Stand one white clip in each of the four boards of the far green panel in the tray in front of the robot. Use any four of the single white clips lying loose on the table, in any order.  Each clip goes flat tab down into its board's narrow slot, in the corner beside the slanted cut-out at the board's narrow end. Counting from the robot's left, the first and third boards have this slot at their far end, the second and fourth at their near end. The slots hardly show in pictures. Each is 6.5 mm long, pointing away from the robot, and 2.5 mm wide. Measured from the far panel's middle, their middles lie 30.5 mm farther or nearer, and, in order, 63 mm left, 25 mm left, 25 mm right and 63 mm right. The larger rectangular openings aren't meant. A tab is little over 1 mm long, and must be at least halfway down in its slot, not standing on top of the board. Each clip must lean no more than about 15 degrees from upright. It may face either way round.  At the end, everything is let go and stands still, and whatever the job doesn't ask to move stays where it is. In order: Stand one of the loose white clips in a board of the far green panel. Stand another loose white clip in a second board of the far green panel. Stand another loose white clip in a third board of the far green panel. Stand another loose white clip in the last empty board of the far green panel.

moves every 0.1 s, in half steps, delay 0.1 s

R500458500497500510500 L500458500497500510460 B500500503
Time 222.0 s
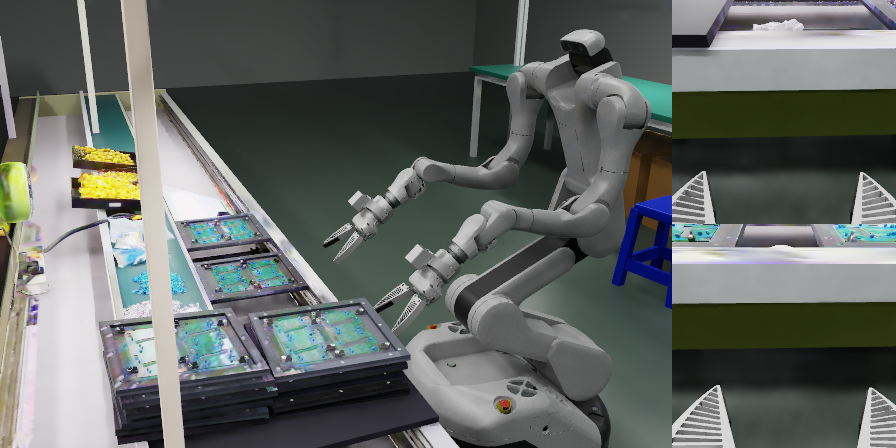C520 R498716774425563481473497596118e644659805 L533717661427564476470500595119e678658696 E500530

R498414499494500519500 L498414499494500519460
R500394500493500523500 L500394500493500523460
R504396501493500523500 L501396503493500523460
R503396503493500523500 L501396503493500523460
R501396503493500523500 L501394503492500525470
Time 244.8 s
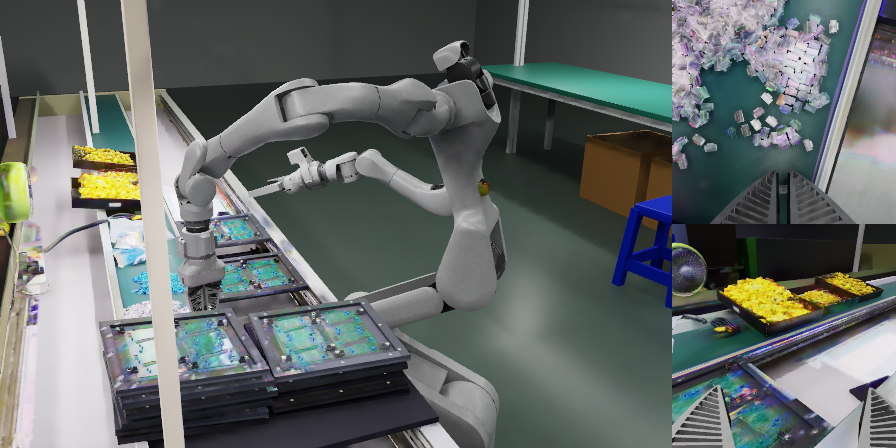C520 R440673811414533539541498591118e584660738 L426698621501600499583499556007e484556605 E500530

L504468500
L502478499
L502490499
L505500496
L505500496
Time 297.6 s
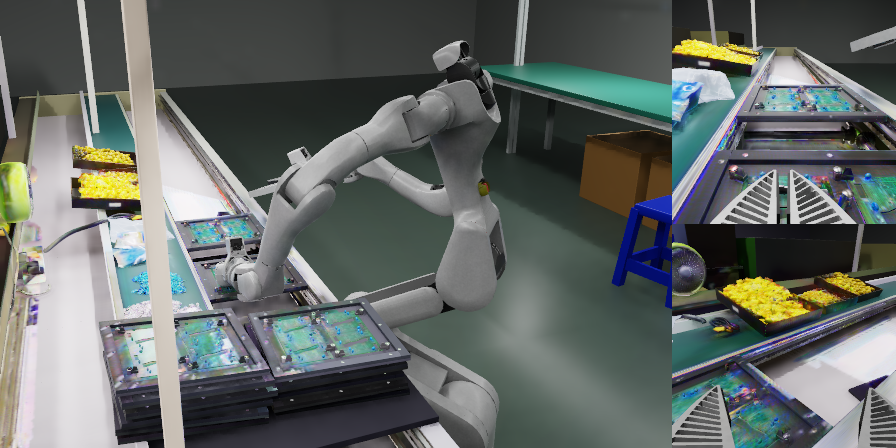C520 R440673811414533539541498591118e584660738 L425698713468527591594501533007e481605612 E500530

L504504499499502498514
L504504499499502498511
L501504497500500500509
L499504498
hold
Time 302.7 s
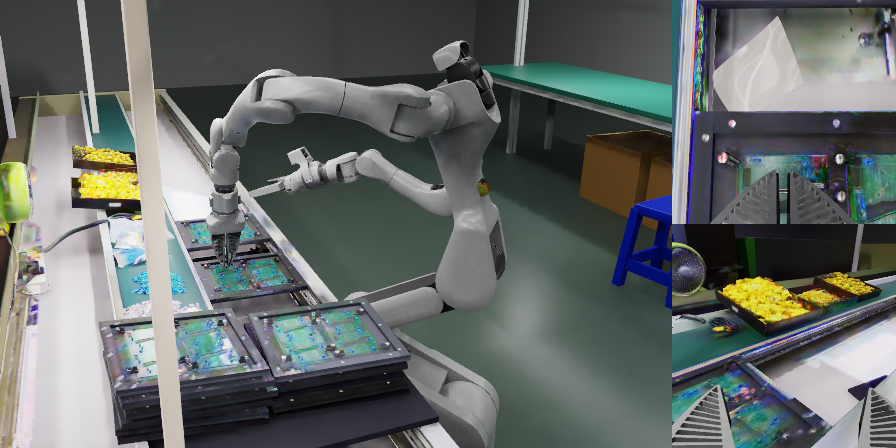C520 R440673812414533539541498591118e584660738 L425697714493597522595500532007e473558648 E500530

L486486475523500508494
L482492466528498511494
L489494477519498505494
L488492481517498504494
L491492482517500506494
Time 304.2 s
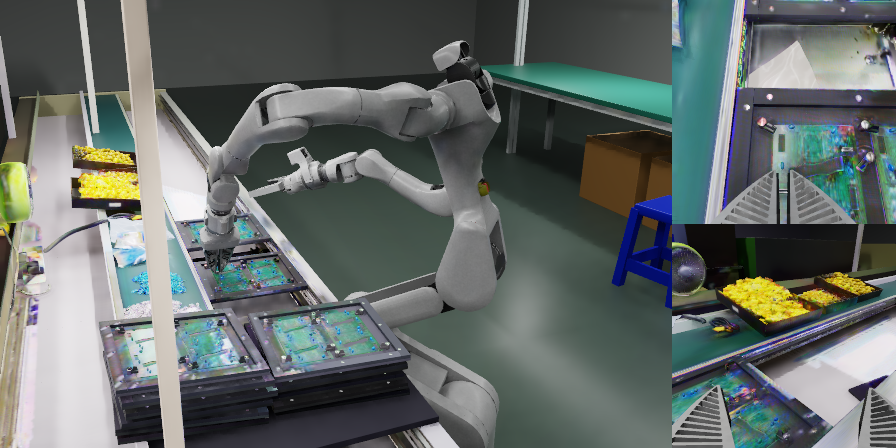C520 R440673811414533539541498591118e584660738 L421698704485588545594500533007e475561621 E500530

hold
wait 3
L499502503501502502494
hold
L500504500
hold
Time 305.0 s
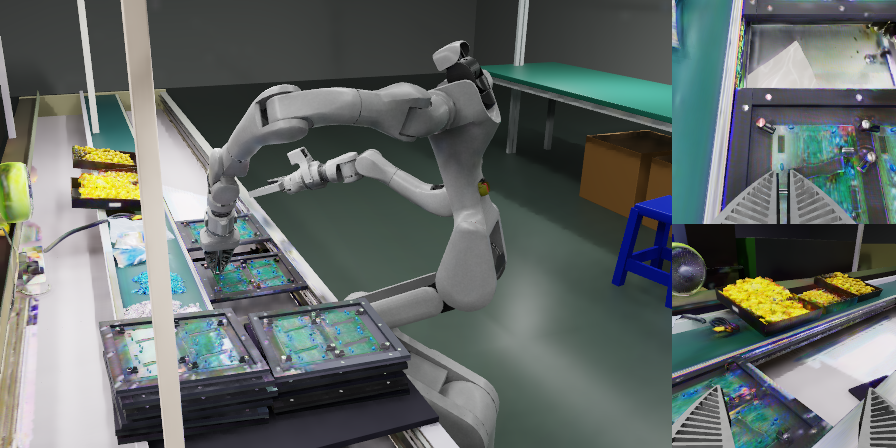C520 R440673811414533539541498591118e584660738 L421698704485588545595500532007e475562621 E500530

L500504500
hold
hold
L497502499
L497504499
L497504499
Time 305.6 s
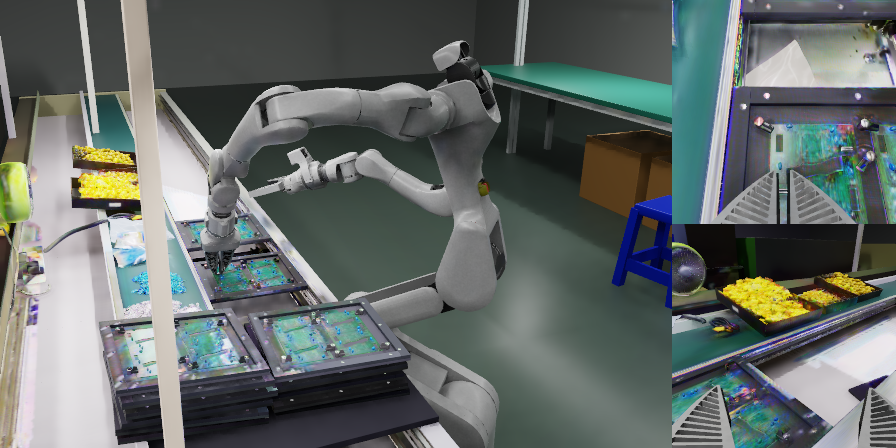C520 R440673811414533539541498591118e584660738 L421699704485588545595500532007e475562621 E500530

hold
L498502501
L498504501
hold
hold
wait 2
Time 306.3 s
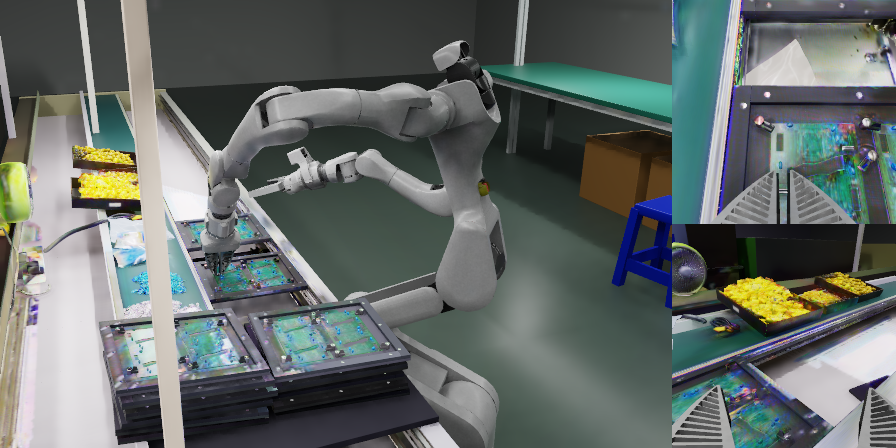C520 R440673811414533539541498591118e584660738 L421700704485588545595500532007e475563621 E500530

hold
L499502498500500500514
L499502498500500500507
L499502498500500500505
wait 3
L502494499
L502486499
L500472500
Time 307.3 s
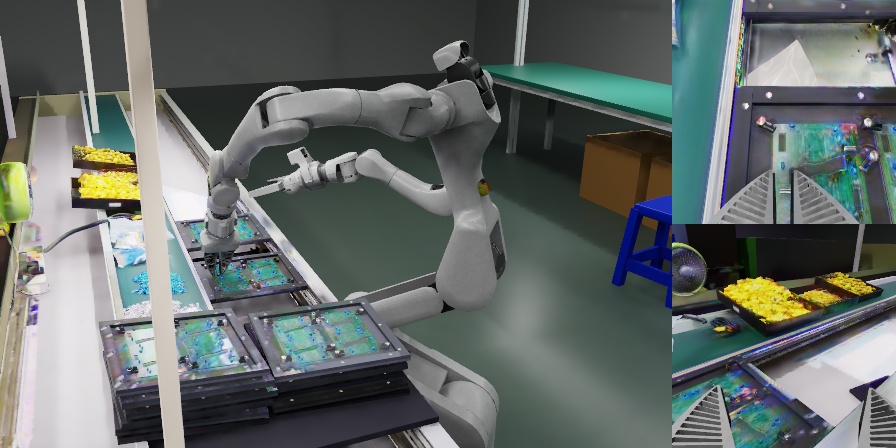C520 R439673811414533539541498591118e584660738 L421699704484588545595500532013e475562621 E500530

L497462503
L500474504
L500486504
L501494502
L499496503
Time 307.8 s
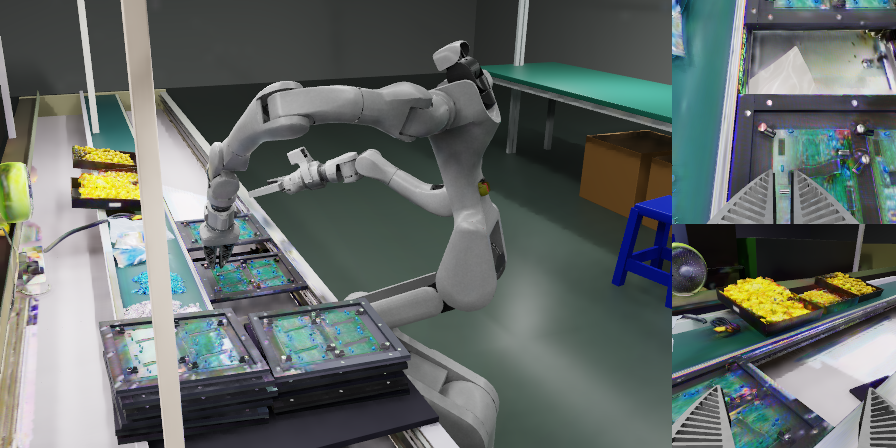C520 R439673811414533539541498591118e584660738 L421694704485588545595500532013e476559621 E500530

L499496503
L499496503
L499496503
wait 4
L500482489493516498500
L501462480488532496500
L490470459486536497500
L488486440487536499500
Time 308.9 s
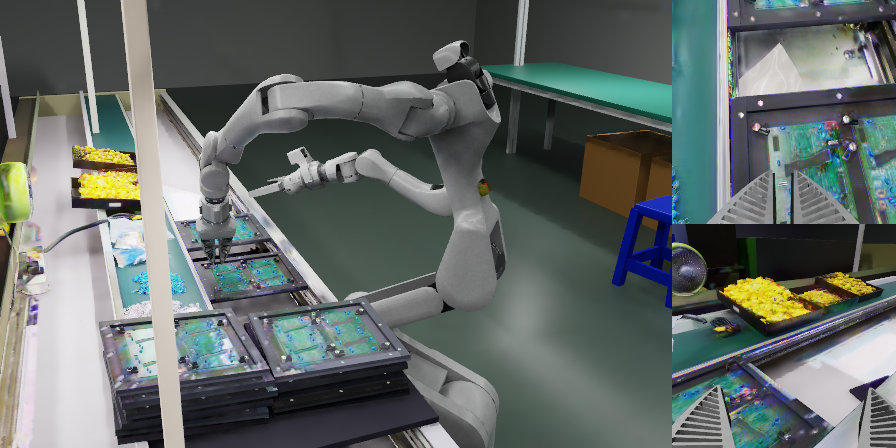C520 R439673811414533539541498591118e584660738 L421689700495591541599499515013e476556623 E500530

L490498431487538501500
L490498431487538501500
L492500458492522501500
L492500458493522503500
L498504439488532502500
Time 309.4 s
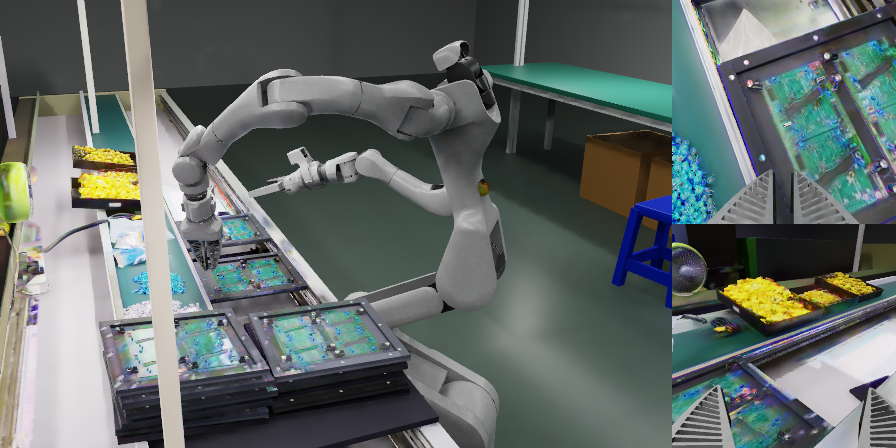C520 R439673811414533539541498591118e584660738 L419689685504594532599500489013e476555625 E500530

L496502457492522501500
L494500457493524503500
L495504438489534504500
L497502454493522503500
L498502456494522502500
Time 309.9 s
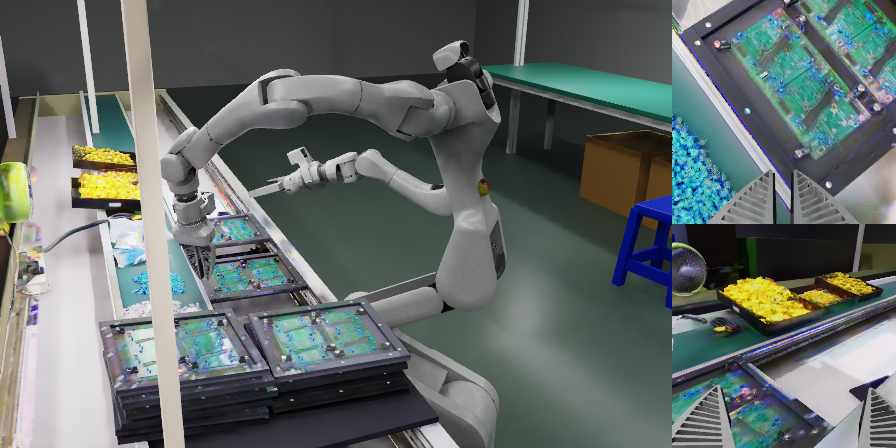C520 R439673811414533539541498591118e584660738 L418689672508597523594500467013e475556626 E500530

L496502435491532504500
L496504452493522503500
L499504460493522503500
L500506451491528504500
L500504455493524503500
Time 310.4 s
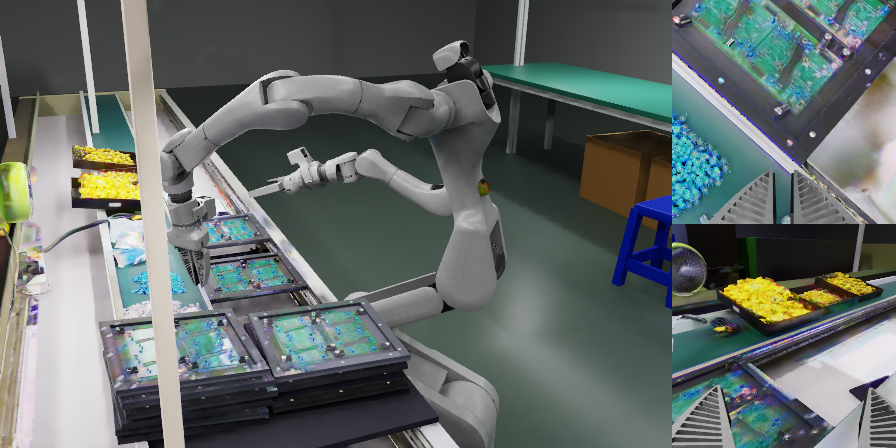C520 R439673811414533539541498591118e584660738 L417689660509599514584500446013e475556625 E500530

L500510468493528505500
L502516471491532505500
L502514484493522505500
L502518495496510501500
L502520499
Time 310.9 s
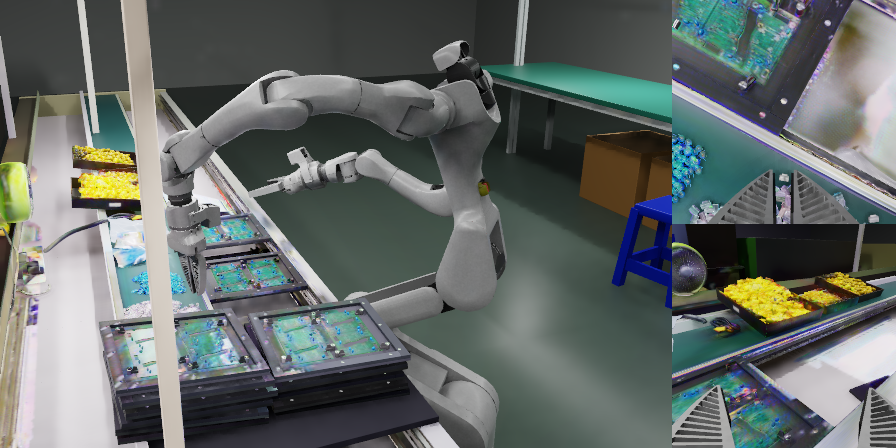C520 R439673811414533539541498591118e584660738 L417692654508599507573499432013e475557626 E500530

L502520499
L503514501
L501512502
L501512502
L501514502
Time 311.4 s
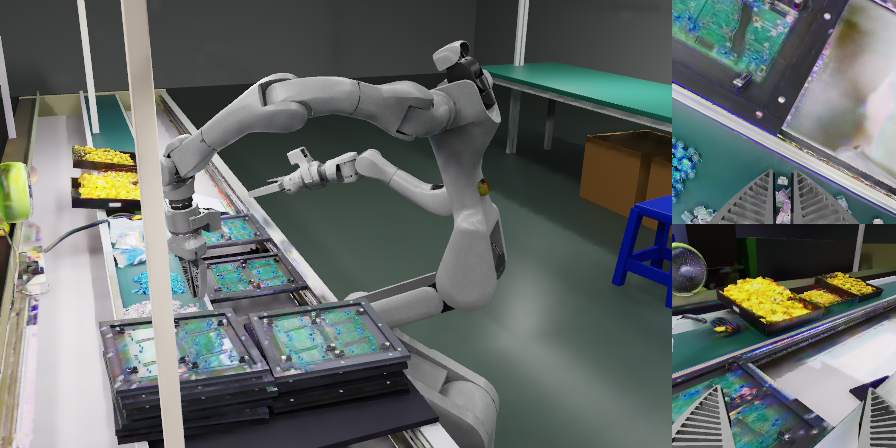C520 R439673811414533539541498591118e584660738 L417694654508599507573499432013e474559627 E500530

L501514502
L501514502
L501510502
L501506502
L501504502
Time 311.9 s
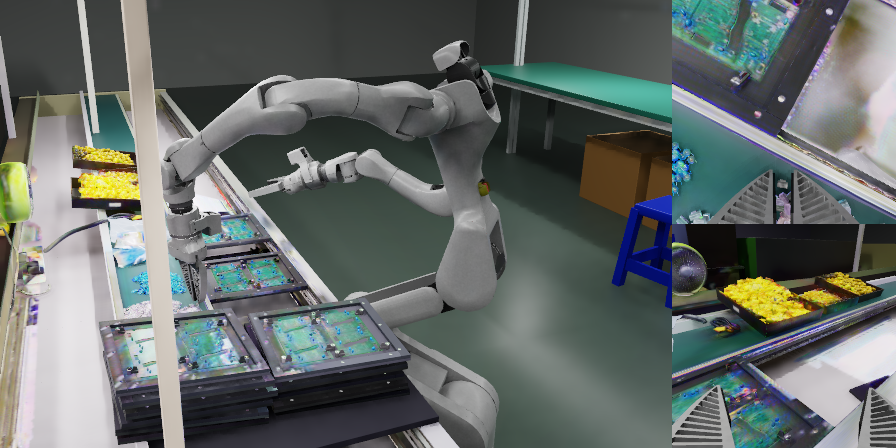C520 R439673811414533539541498591118e584660738 L417696654508599507573499432013e474560627 E500530

L501504502
hold
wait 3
L500504500
L502506499
L502506499
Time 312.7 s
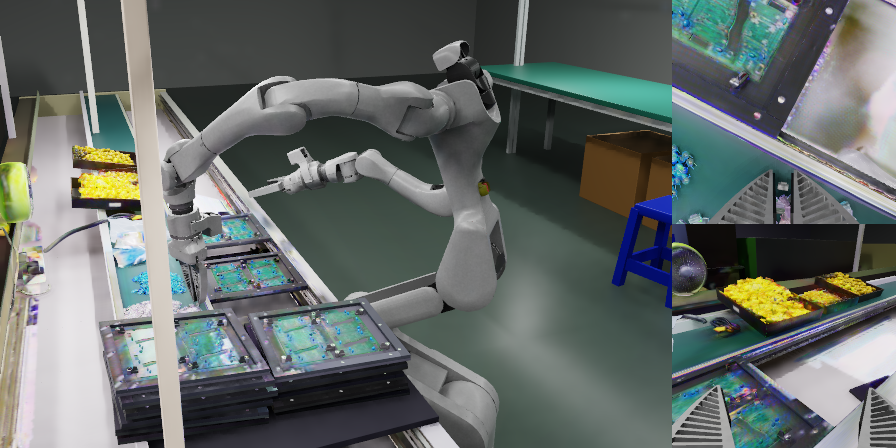C520 R439673811414533539541498591118e584660738 L417697654508599507572499431013e474560628 E500530

L500504500
L501506497
L499504498
L499504498
hold
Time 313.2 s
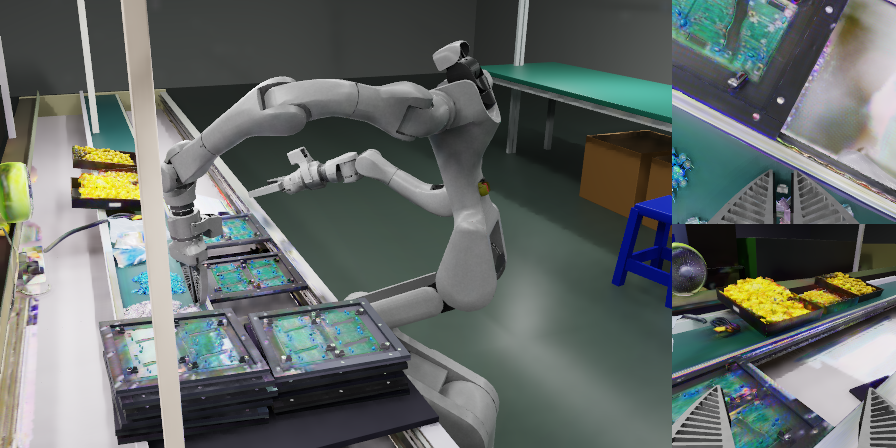C520 R439673811414533539541498591118e584660738 L418698654508599507572499431013e473561628 E500530

L500504500
hold
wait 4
L497502499500498500487
L497502499500498500487
L499502498500500500494
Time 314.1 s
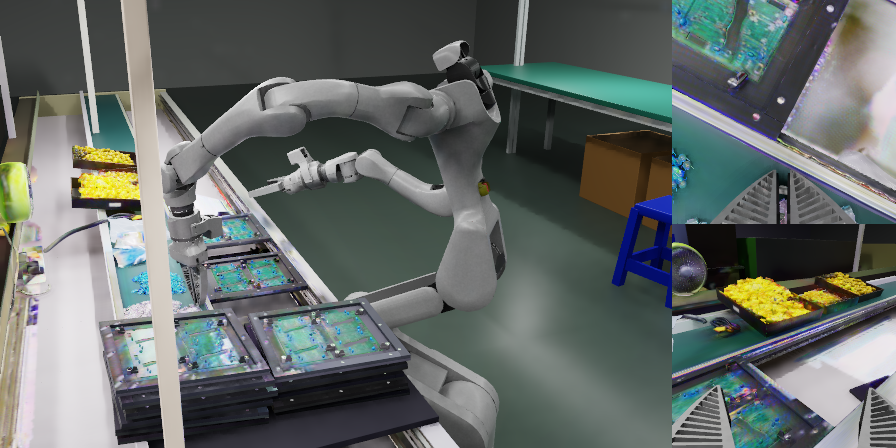C520 R439673811414533539541498591118e584660738 L418698654508599507572499431007e474560628 E500530

L499502498500500500494
L499502498500500500494
L499496498
L499490498
L499476498
L500466496
L500476496
L499490496
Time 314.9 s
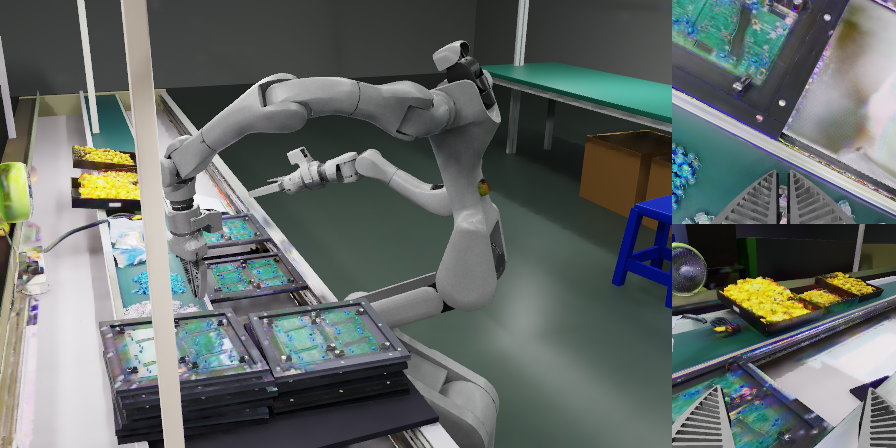C520 R439673811414533539541498591118e584660738 L417694655507599508572500431007e474558627 E500530

L502498495
L502500495
L502500495
L502500495
L500500496
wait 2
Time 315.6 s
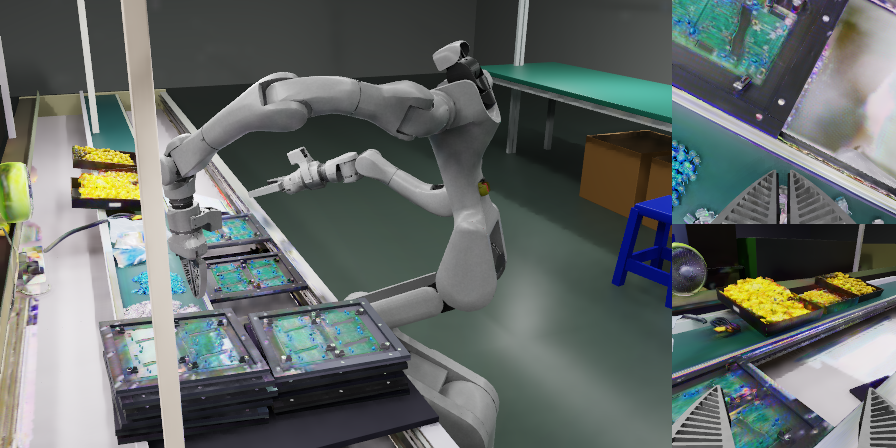C520 R439673811414533539541498591118e584660738 L418694654508599507572499431007e474558628 E500530

hold
L498502505500516500494
L494502511498532501494
L493506516499540503494
L494508517498542501494
L493506520500542500494
L494508517501542502494
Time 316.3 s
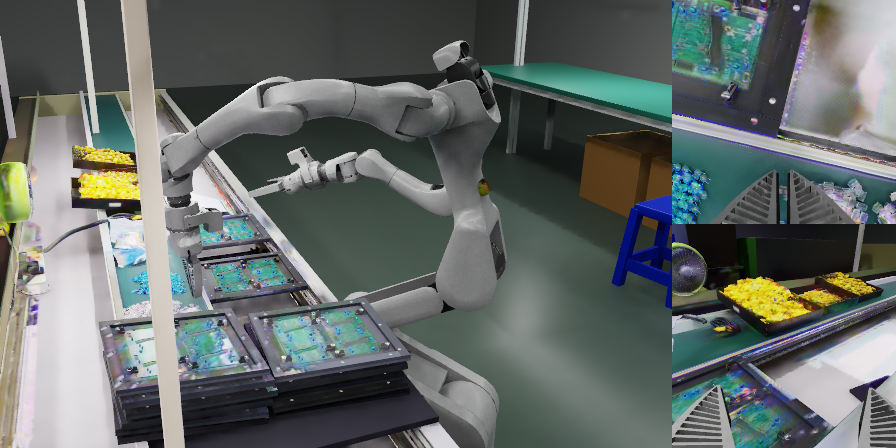C520 R439673811414533539541498591118e584660738 L415694656508600504548499412007e472563634 E500530

L494510517501542502494
L493506520500542500494
L495508519498542501494
L496510519499542503494
L498510516502542499494
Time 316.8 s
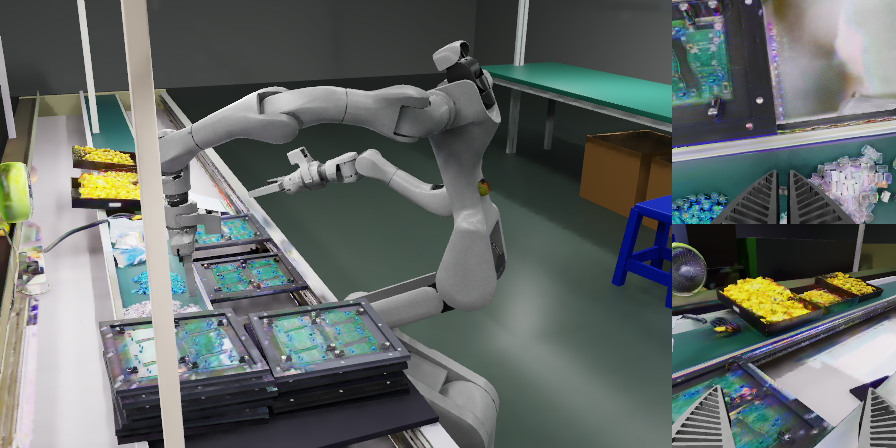C520 R439673811414533539541498591118e584660738 L413695658506600500513499401007e470570645 E500530

L501510513501542497494e499550563
L507518506499540498494e505548567
L511520506501540497494
L503506514501526497494
L505502517501510497494
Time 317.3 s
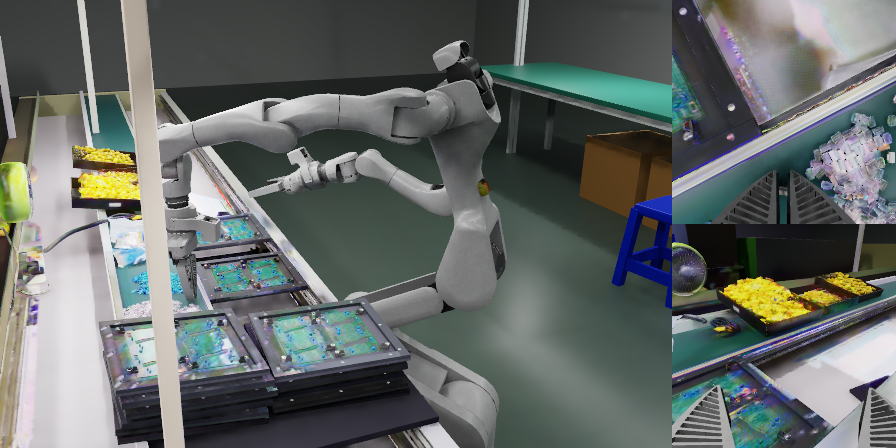C520 R439673811414533539541498591118e584660738 L412697659506600498482499402007e471578656 E500530

L506508510
L506510504
L504506505
L504504505
L504502505501502497514
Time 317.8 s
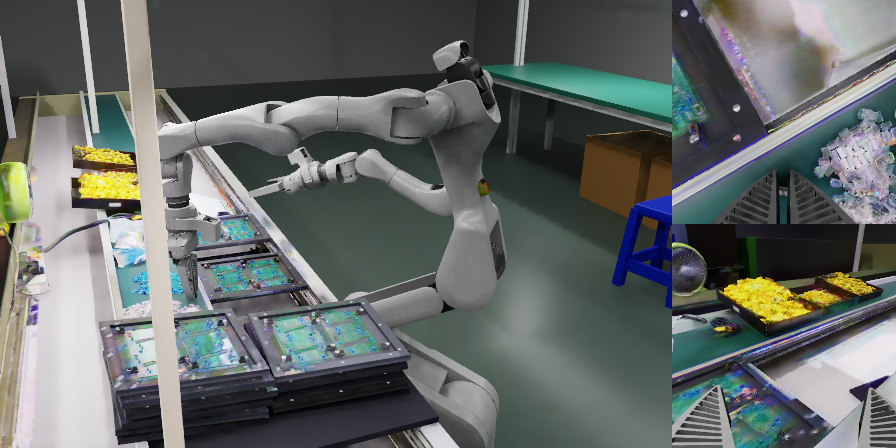C520 R439673811414533539541498591118e584660738 L412698659506600497482498402007e472580660 E500530

L504502505501502497511
L504502500499500498509
hold
hold
hold
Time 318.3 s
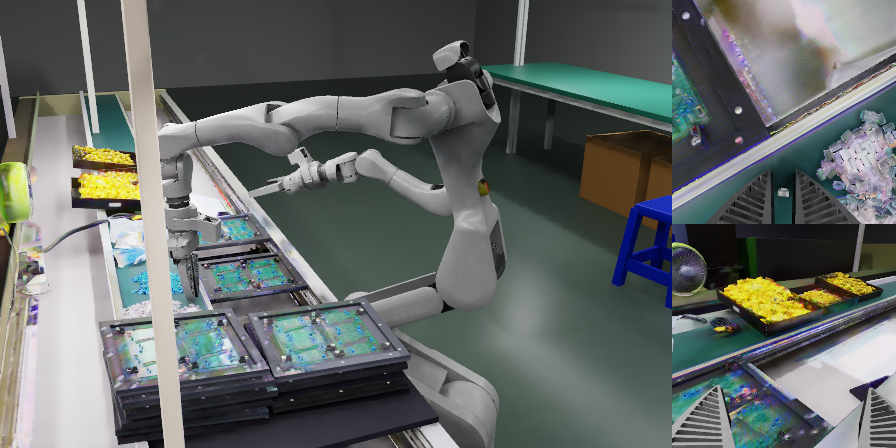C520 R439673811414533539541498591118e584660738 L412698660507600498481499402017e472578658 E500530

L500496500503500507500
L500490500504500516500
L494484502505498513500e499390404
L491480504504498509500e502440450
L491484505501456504500
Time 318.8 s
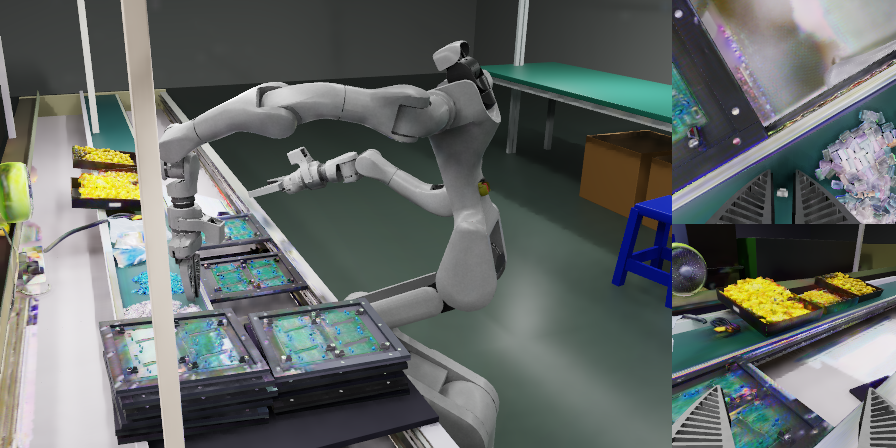C520 R439673811414533539541498591118e584660738 L412697660501600499480499402017e471566647 E500530

L494494500501412502500
L496498491498388501500
L501496485497378499500
L502496484497382499500
L501498487497386499500
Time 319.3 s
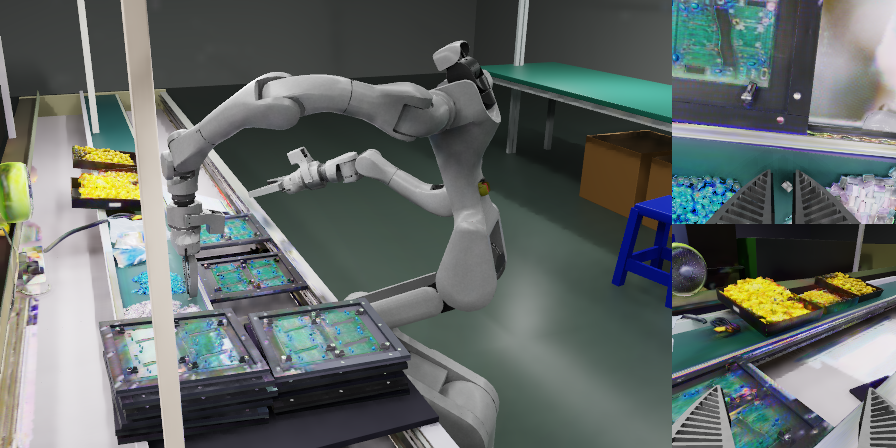C520 R439673811414533539541498591118e584660738 L411696662500600501559500420017e472559639 E500530

L502498489497388499500
L501498491497392499500
L501498491498396501500
L501500491498396501500
L506504489499394498500
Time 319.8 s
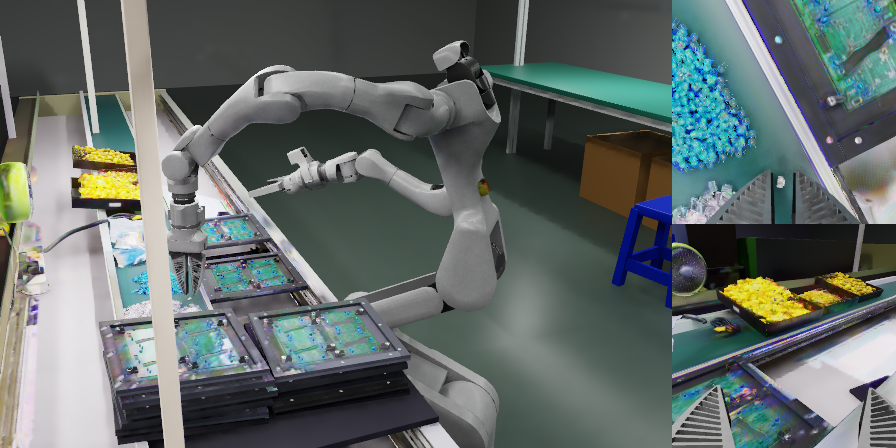C520 R439673811414533539541498591118e584660738 L411695663500600502600500503017e473557638 E500530

L505506485497394497500
L508508482496396495500e490530519
L511510483496396495500
L507508484497396497500
L511508483499394496500
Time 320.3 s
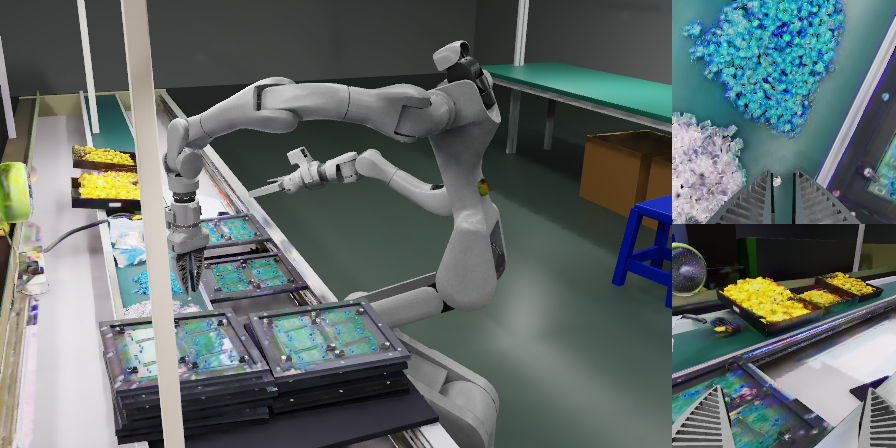C520 R439673811414533539541498591118e584660738 L410695663499600502560499580017e471562641 E500530

L507506484498428494500
L502502489497454493500
L495502493496482495500e497518553
L500506500e499506541
L497498514
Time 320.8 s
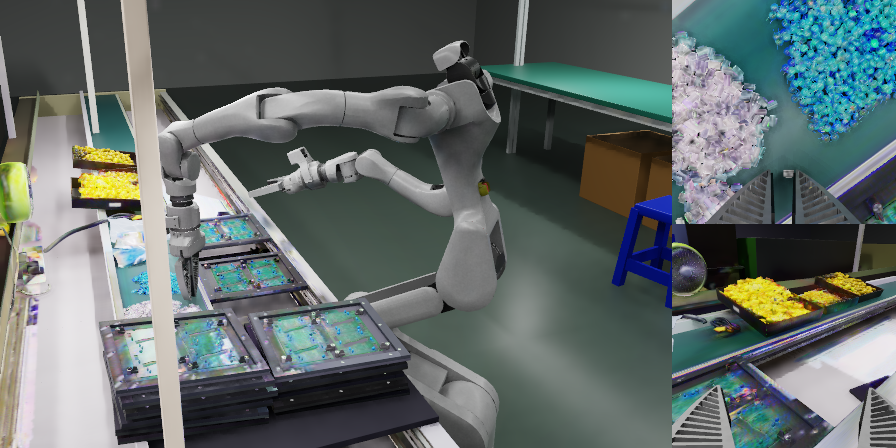C520 R439673811414533539541498591118e584660738 L410697660502600499532501595017e470568645 E500530

L499500513
L503504507
L502504506
L503504503
L503502503
L503502503
L503502503
L503502503
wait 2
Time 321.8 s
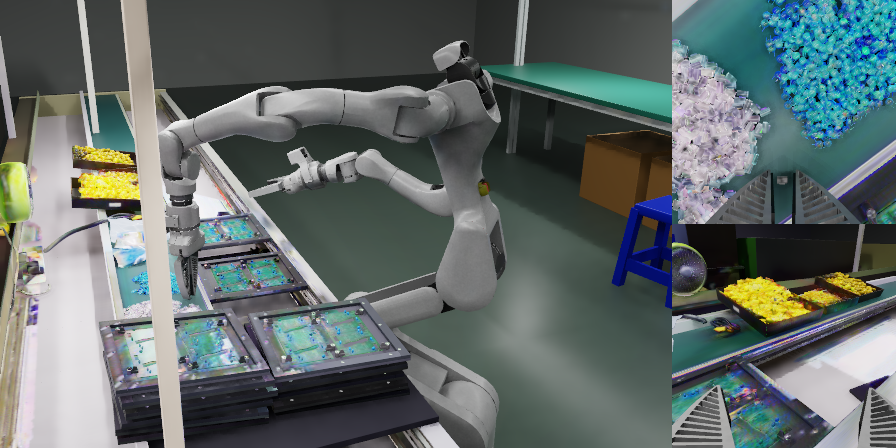C520 R439673811414533539541498591118e584660738 L409697661501600500532500595017e470568647 E500530

L498502501
L494502500
L493502498
L496502501
L499504503e501506519
